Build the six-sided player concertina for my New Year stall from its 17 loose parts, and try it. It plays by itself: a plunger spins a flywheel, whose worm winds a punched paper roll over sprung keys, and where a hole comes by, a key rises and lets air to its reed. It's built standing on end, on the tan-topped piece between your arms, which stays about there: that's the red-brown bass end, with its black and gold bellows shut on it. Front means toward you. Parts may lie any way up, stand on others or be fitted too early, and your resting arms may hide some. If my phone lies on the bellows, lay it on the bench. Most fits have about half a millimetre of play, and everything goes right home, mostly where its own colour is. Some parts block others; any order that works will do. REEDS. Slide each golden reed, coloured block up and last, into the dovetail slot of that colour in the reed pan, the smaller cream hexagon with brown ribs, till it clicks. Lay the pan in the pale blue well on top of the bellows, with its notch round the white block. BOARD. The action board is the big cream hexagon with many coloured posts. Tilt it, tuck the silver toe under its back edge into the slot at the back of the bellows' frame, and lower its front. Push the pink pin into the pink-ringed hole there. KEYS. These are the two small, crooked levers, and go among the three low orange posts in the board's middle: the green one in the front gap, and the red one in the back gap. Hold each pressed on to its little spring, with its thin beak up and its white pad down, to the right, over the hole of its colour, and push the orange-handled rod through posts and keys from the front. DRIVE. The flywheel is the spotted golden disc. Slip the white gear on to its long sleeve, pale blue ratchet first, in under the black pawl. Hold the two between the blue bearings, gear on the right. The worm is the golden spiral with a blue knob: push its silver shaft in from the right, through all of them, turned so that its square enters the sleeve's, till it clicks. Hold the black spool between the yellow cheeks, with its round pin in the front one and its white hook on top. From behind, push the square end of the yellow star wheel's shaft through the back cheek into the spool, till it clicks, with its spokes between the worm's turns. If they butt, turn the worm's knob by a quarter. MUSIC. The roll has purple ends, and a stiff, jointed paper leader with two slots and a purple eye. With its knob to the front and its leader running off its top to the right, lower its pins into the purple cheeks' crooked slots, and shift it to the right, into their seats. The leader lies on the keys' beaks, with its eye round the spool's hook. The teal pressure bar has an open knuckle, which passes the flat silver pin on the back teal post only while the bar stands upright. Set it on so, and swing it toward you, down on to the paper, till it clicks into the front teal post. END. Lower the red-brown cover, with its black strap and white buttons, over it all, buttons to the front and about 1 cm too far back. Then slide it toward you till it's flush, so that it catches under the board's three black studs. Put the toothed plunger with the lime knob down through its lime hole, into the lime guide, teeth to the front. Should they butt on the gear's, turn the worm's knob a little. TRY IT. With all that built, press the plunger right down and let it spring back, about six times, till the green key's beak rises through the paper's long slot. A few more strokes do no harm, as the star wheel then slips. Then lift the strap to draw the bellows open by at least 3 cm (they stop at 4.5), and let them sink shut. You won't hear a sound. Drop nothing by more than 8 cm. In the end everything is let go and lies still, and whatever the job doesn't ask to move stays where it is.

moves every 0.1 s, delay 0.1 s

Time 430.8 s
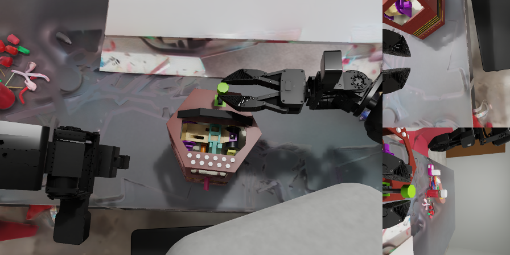C572 R516661326403520511512500599032e624597271 L459675289504598520401501512018e388581238

R500483502499500484500
R499483502499499484500
R499486501498499483500
R499489502498500483500
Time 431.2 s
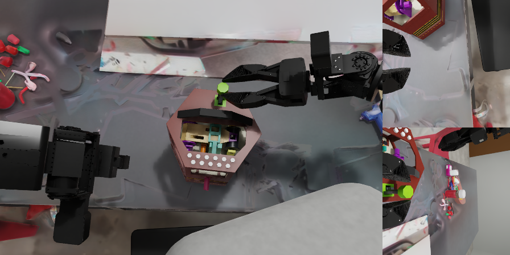C572 R517658326410543510512501599032e627583270 L459675289504598520401501512018e388581238

R499492501499500482468
R499494500499499482468
R498494500500499490477
R498496501501499497495
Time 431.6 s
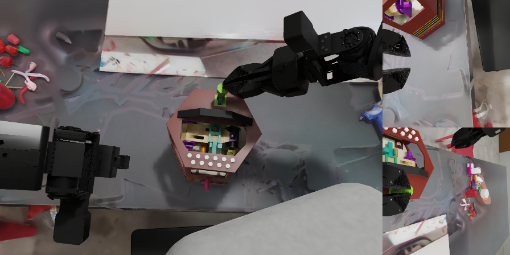C572 R517655327423563509512500599002e624571272 L459675289504598520401501512018e388581238

hold
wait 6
R500506500
R500510500
R500513500
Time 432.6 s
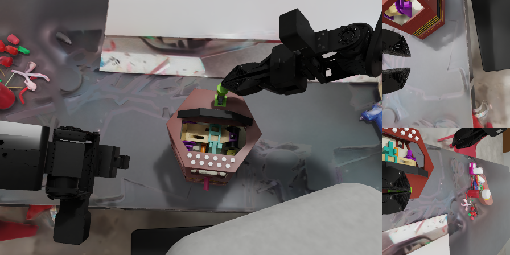C572 R517656327424565509511499599000e623570273 L459675289504598520401501512018e388581238

R500512500
R501514498
R502516497
R503517497
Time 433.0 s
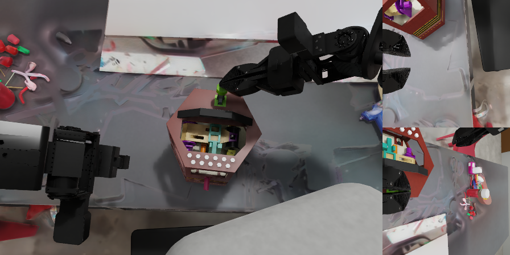C572 R515657328423563510511498599000e623572274 L459675289504598520401501512018e388581238

R504519496
R505520495
R506521495498501498500
R506520495497501498500
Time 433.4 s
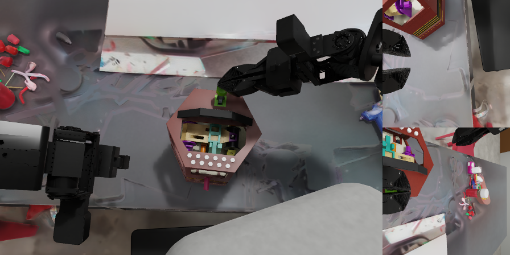C572 R515658328422562510511497599000e622573274 L459675289504598520401501512018e388581238

R507521494497501497500
R507522494497501497500
R506518495498500498500
R503511497
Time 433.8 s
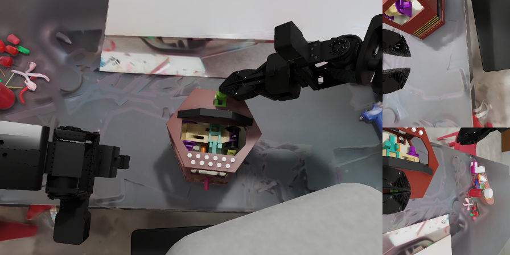C572 R516663328423563510511499599000e622575275 L459675289504598520401501512018e388581238

R502511497
R502511497
R502511498
R502510498
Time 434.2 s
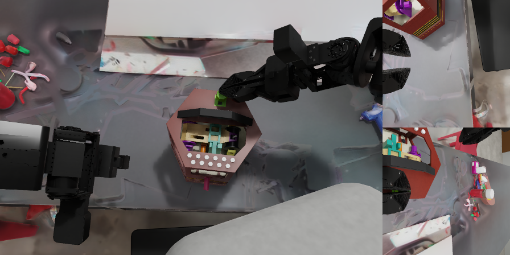C572 R516665327423563509511499599000e621576275 L459675289504598520401501512018e388581238

R502510497
R502510497
R502508497
R502507498
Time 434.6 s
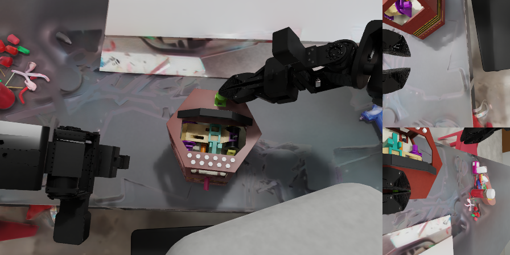C572 R516667327423563509511499599000e621576276 L459675289504598520401501512018e388581238

R502506498
R502505497
R502505497
R502505497
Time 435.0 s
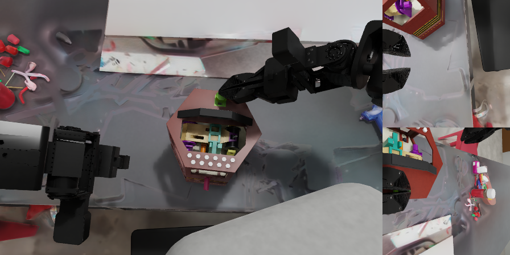C572 R516667328423563509511499599000e621577276 L459675289504598520401501512018e388581238

R502504498
R502504498
R502503498
R501502499
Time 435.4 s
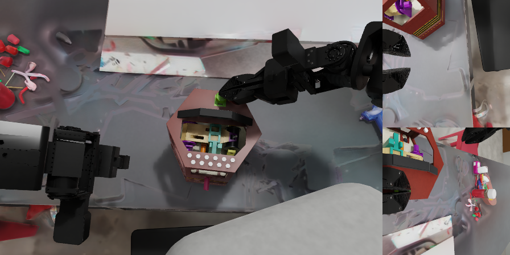C572 R516668327423564509511499599000e621577276 L459675289504598520401501512018e388581238

hold
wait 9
R501495499
R501489499
R500484500
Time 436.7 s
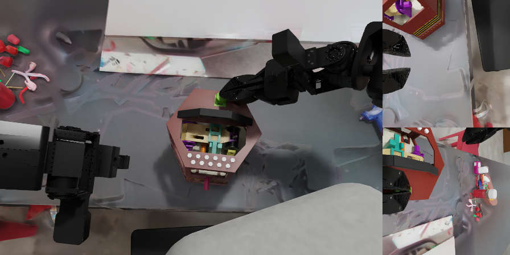C572 R517668326424564509511500599000e621576275 L459675289504598520401501512018e388581238

R497479503
R497482504
R496481504
R497480504
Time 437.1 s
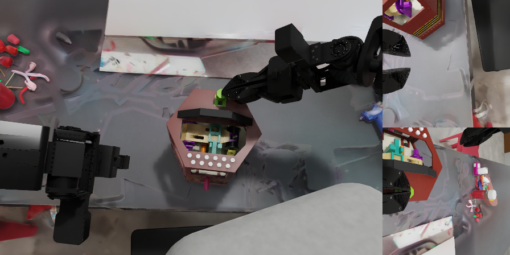C572 R518664326425565508511500599000e622574274 L459675289504598520401501512018e388581238

R496476504
R496476505
R496480504
R496486504
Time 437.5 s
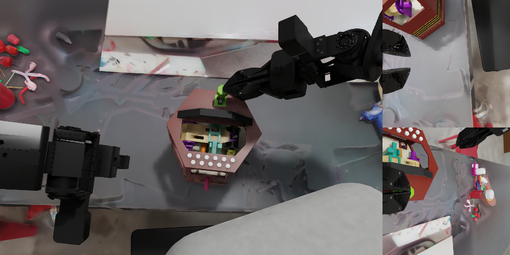C572 R518659326425565508511501599000e623571273 L459675289504598520401501512018e388581238

R496491503
R496498503
R496504503
R497509503
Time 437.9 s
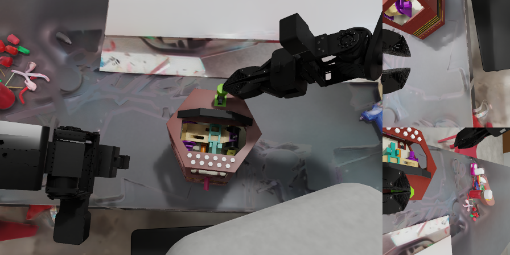C572 R517658326424565508511500599000e623571273 L459675289504598520401501512018e388581238

R498511503
R498507502
R498508502
R498510503
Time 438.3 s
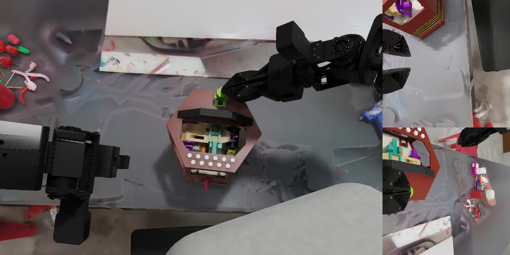C572 R517663326424564509511500599000e622574274 L459675289504598520401501512018e388581238

R499513502
R499514502
R499509502
R499503502
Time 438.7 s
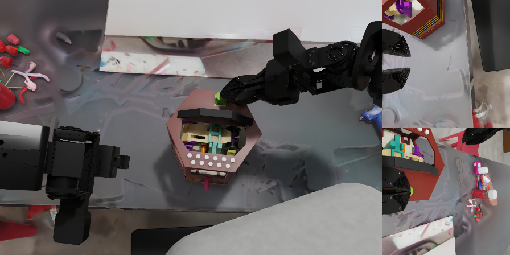C572 R517668327424564509511500599000e621576275 L459675289504598520401501512018e388581238

hold
R500495501
R500489501
R499484502
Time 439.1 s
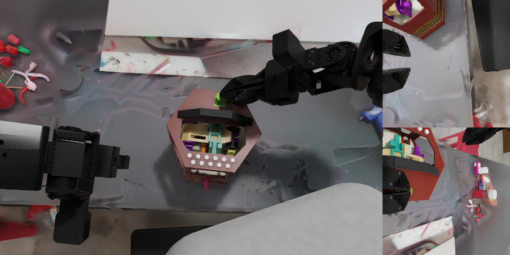C572 R517668326424564508511500599000e621576275 L459675289504598520401501512018e388581238

R498479503
R497482504
R496481504
R496479503
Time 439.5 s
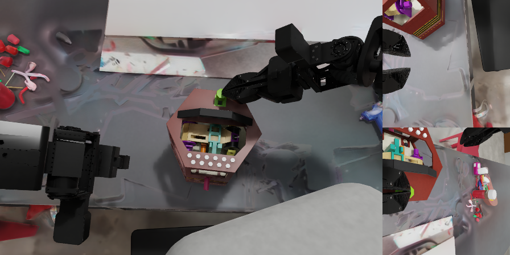C572 R518664326425565508511501599000e622573274 L459675289504598520401501512018e388581238

R496476504
R496476505
R496480505
R496486504
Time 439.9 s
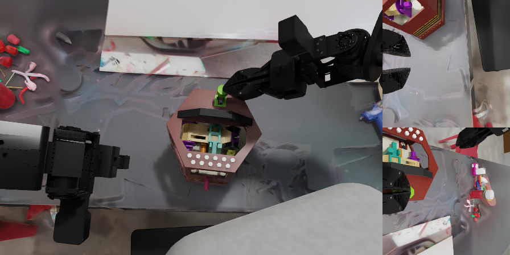C572 R518659326425565508511501599000e623571273 L459675289504598520401501512018e388581238

R496491503
R496498503
R497504503
R497509503
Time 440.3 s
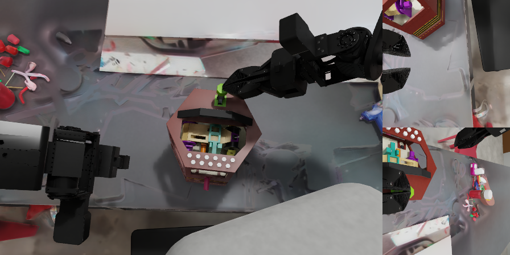C572 R517658326424565508511500599000e623571273 L459675289504598520401501512018e388581238

R498511503
R498508502
R499509502
R498510502
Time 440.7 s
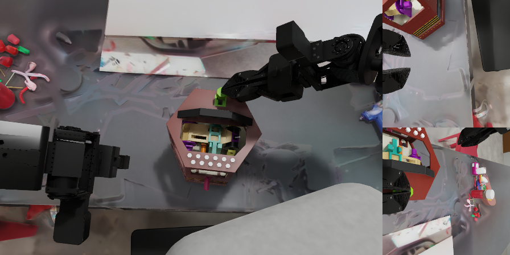C572 R517663326424564509511500599000e622574274 L459675289504598520401501512018e388581238

R498513502
R499514502
R499509502
R499503501
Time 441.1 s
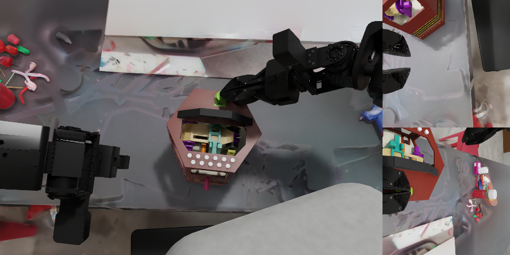C572 R517668327424564509511500599000e621576275 L459675289504598520401501512018e388581238

hold
R500495501
R500489501
R499484502
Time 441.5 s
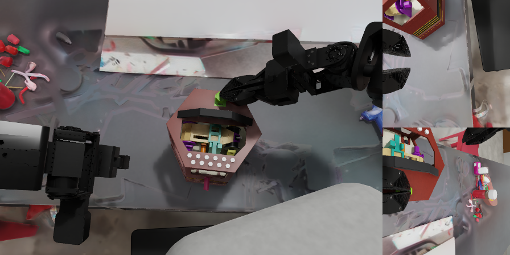C572 R517668326424564508511500599000e621576275 L459675289504598520401501512018e388581238

R498479503
R497482504
R496481504
R496479504
